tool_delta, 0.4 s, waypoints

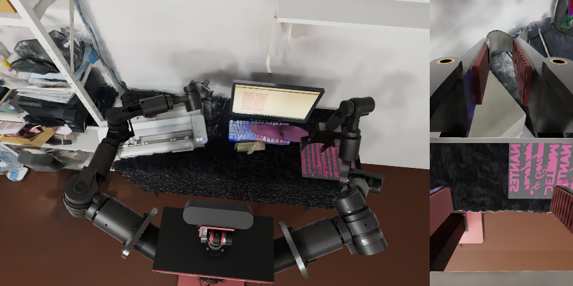R 489 1138 565, -1 100 2, 100 1 -9, 86. L -25 1137 922, 18 78 60, 84 20 -50, 20. Camera 1352, 1 89 46, 100 -2 0

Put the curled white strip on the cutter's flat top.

L440393430496503507498
